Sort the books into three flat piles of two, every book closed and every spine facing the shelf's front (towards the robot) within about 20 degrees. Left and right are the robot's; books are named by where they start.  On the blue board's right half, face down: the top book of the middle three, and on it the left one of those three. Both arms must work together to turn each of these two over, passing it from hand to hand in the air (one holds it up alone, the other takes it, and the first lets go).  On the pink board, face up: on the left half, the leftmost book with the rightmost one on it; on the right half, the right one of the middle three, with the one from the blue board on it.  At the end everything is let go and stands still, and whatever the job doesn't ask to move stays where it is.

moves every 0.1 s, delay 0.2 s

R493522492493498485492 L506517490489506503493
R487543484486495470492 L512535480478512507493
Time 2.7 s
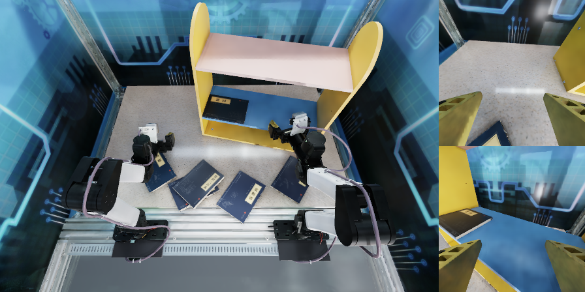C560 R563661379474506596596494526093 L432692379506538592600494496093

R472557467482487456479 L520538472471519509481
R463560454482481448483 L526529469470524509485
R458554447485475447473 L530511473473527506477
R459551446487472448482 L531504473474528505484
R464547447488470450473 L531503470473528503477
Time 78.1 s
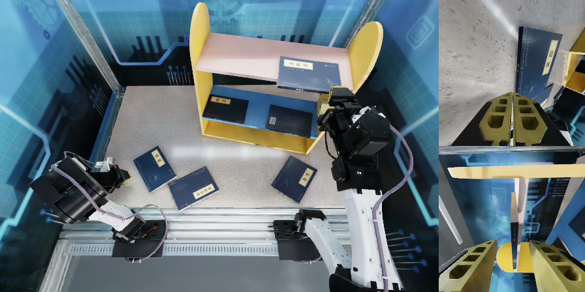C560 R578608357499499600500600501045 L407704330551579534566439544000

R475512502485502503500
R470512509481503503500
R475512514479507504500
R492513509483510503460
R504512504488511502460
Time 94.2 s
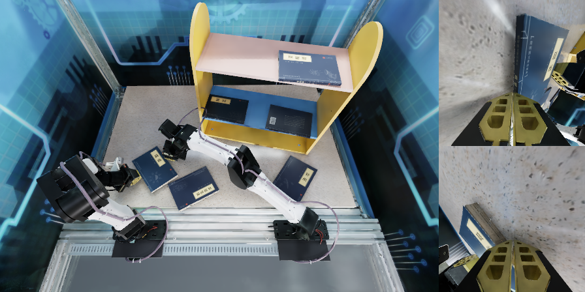C560 R440712358450587501586550490000 L414708333553577535561437548000

R487498487499496505500 L512464515511497488500
R487498487499496505500 L512463515511497488500
R487498487498496504500 L512463515512497487500
R487498487498496504500 L512463515513496487514
R487497487498496504500 L512463516513496487506
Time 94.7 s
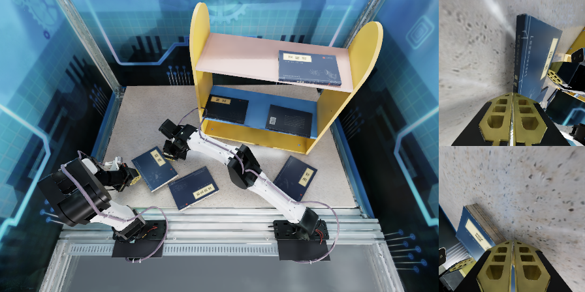C560 R440712358450587501586550490000 L415706333554576536559435548000

R486498487498496504500 L511463516514497487505
R485497485498495505500 L511464517515497487500
R485497485498495505500 L509467515515497488506
R485498484498495505500 L509467516516497488505
R485498484498495505500 L509468516516497488506
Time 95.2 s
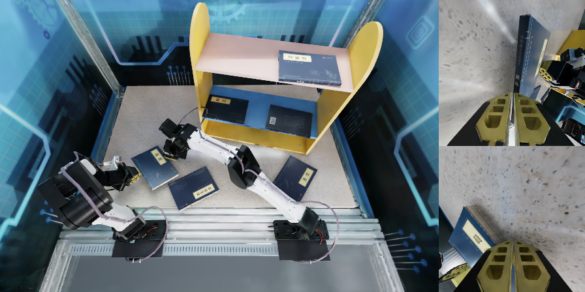C560 R440712359450587501586549489000 L416702334557571541553430548005

R485497484498495505500 L508470515516497488505
R485498483498495505500 L508472514515497489507
R484497483498495505500 L508473514515497490500
R484498482498495505500 L507474513515497491506
R484497482498495505500 L507475513516497491500
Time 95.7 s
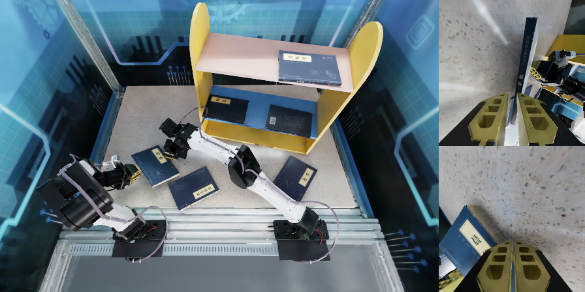C560 R441712360451587501586549489000 L417699335560564548545423546014

R484497481498494505500 L506477513516498491506
R484498481498494505500 L504480513517498492500
R484498481498494505500 L503483512517498493507
R484498481498494505500 L501486511517498494505
R484497481498494505500 L500489510516498495507
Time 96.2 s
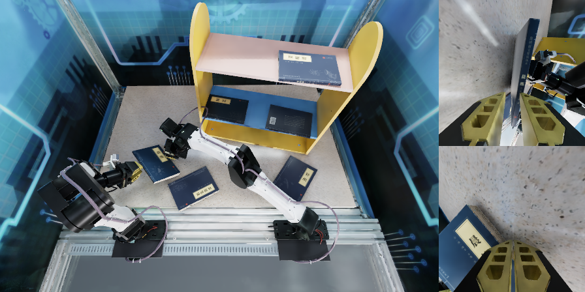C560 R441712360451587502586549488000 L420694338565551557534414538024

R484498481498494505500 L498491508514498496505
R484497481498494505500 L497491508515498496508
R484498481498495505500 L497490509515498496505
R485498481499495504500 L498491508513498495507
R486499482499495503500 L498492507511498495505
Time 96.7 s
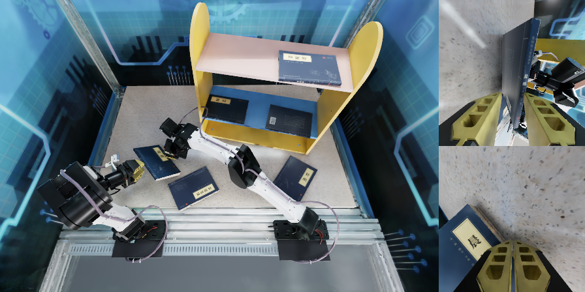C560 R441712360450587502586550489000 L423692339569536563524407527035

R488500483499496502500 L497492505507499497508
R489500484500496502500 L496491504505499499505
R490501484500496501500 L495489504505499501509
R492501486500497500500 L494487505505499502506
R495501487 L494487505505499502509
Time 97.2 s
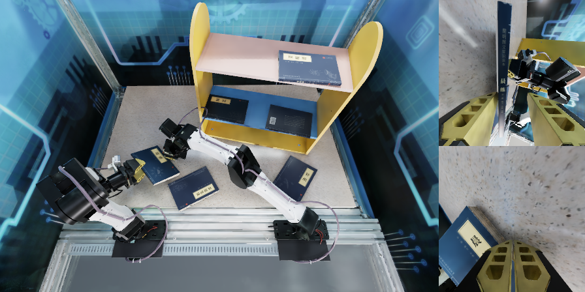C560 R439712359449586502586551490000 L424692339570530565518405524047

R495501487 L493488505506499503506
R495501488 L493487505506499503500
R495501488 L493487505506499503500
R495501488 L494487505506499503500
R495501488 L494487505505499503500
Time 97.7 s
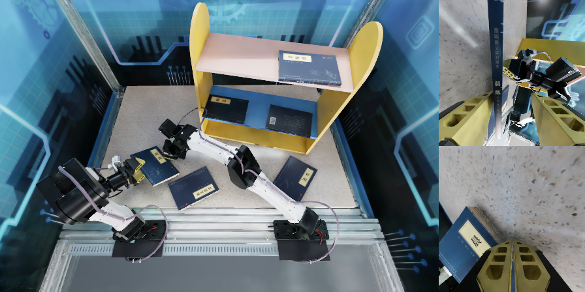C560 R439712359449586502586551490000 L424692339570530565518405524056

R495501489 L494488505505499502500
R496501490 L494491505504499501500
R498501493 L495494504503499500500
R499501495 L497497502
R500501496
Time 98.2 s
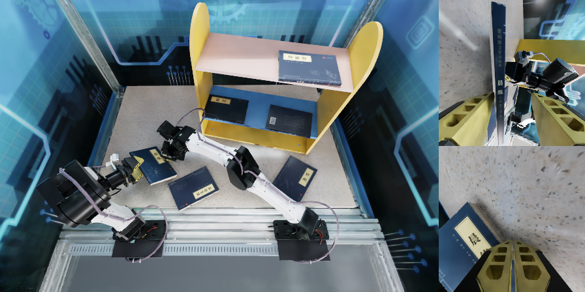C560 R438712357449586502586551491000 L422689341569529566520404520056

R501501497
R501501497
R501501497
R501501497
R501501497
R501501497
R501501497
R501501498
R501501498
R500501497 L502506502497500503494
R499501496 L504511503495500505494
R498501496 L505516505493500508489
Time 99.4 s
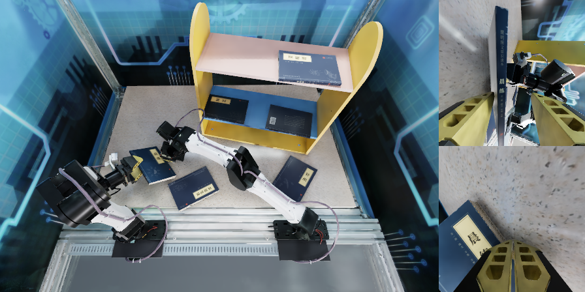C560 R437712357449586502586551492000 L422689341569528567519404520054

R498501496 L507522504491500510492
R498501496 L506526504488499511489
R498501497 L504528504488499512493
R499501499 L502524504490498510495
L499520502492498509500
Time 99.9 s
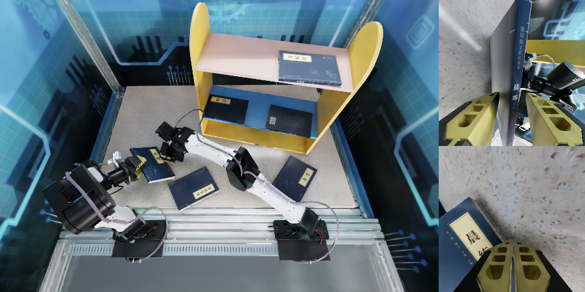C560 R437712356449586501586551492000 L425692343568537564526407526037

R504497501 L498516501494497507475
R508494503 L498513500496498506475
R513488503 L499510500498499506475
R515481500 L504500502501500500485
R517473499 L504485503504501497491
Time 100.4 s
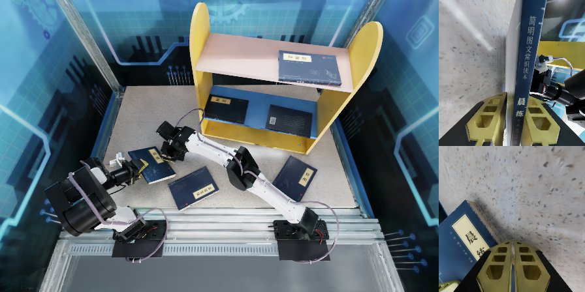C560 R439712357450586502586550491000 L423699342562550561535413536009

R519466499 L502476502504501498491
R514466501 L498461500505501499491
R509467504501498503500 L493448500505501499491
R504467508503499505500 L494455502506501499491
R502466508503499505500 L498470501505501498491
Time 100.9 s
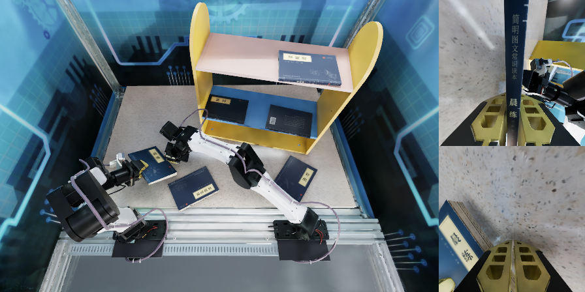C560 R443712354453588498588547489000 L423692342562550560533414538009

R502466510504499505500 L503492494
R501466512505500505500 L502501493497501499491
R501467512505500505500 L500502495
R499468513505501506500 L498502496
R497470514505501506500 L497502498
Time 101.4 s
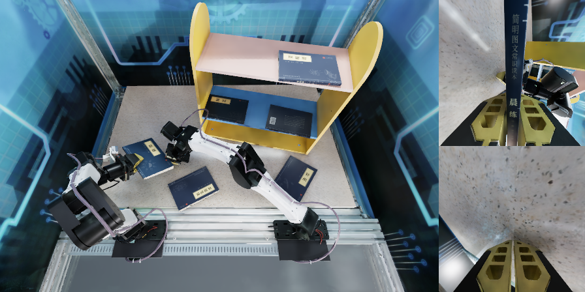C560 R445712352455589495589545490000 L423684343564545562531410532009

R496477511505501506500 L497502499
R496487510503501504500 L498502500
R496494508502501503500 L498502500
R496500507 L498502500
R496501506 L498503500
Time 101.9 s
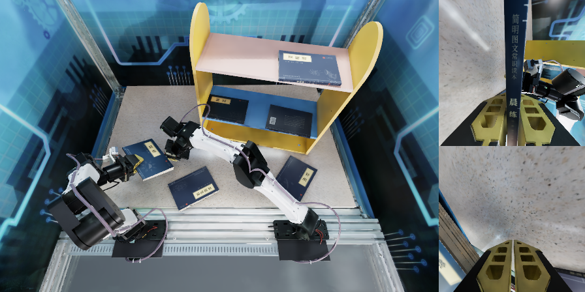C560 R445704354451587498587548492000 L423684342564544562532410531009

R495500505 L498503500
R495501503 L498503500
R496503502 L499502500
R499507500
R501508499
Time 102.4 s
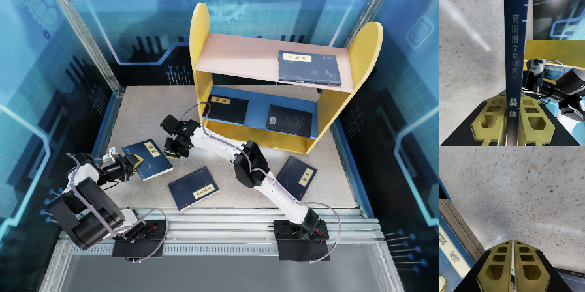C560 R443702356449586500586551492000 L423685342564546562533411532009

R501508499
R501508499
R501508499
R513506495498497497500 L504495501495497500491
R524504491497494495500 L508490502490494499491
R550500485495491493500 L519472504493494504491
R568483482494490493500 L529456506497494508491
